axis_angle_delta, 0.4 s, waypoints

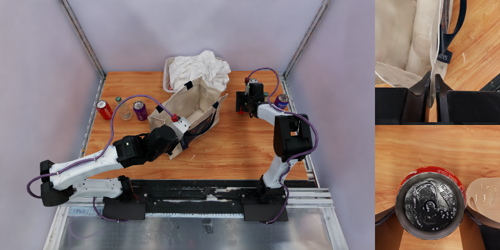R 452 -267 73, 72 3 -69, 5 -100 1, 64. L 178 79 238, 69 -45 -57, -65 -73 -21, 6. Camera -184 13 970, 50 2 -87, 1 -100 -2

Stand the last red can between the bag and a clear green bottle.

right position: 0.3 0.0 -1.3; rotation: 0.00 0.47 0.88 0.9; gripper: 8.0
left position: 0.2 0.1 0.1; rotation: -0.70 0.61 -0.37 6.5; gripper: 2.6
